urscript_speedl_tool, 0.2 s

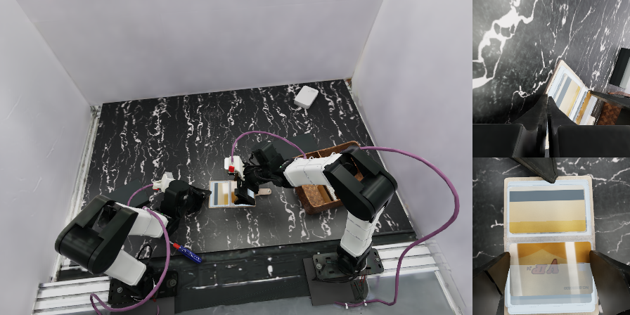R -20 858 416, -82 58 -1, -2 0 100, 85. L -124 875 416, 27 58 77, 44 -78 44, 0. Camera 891, -2 84 54, 100 2 0

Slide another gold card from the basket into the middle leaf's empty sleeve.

speedl(in_tool([-0.003, 0.000, 0.000, -0.02, 0.02, -0.01]), a=5) # right
rq_move(0) # right
speedl(in_tool([0.000, 0.000, 0.000, 0.00, 0.00, 0.00]), a=5) # left
rq_move(255) # left
